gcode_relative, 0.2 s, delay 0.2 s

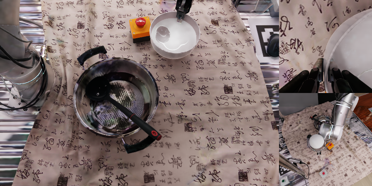R 515 238 90, -8 -19 -98, -35 -91 21, 7. Camera 361 -347 832, 0 36 -93, 100 0 0

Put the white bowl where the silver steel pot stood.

G91 G1 X3.6 Y-9.2 Z0.2 A0.0 B0.0 C0.0 S0.0
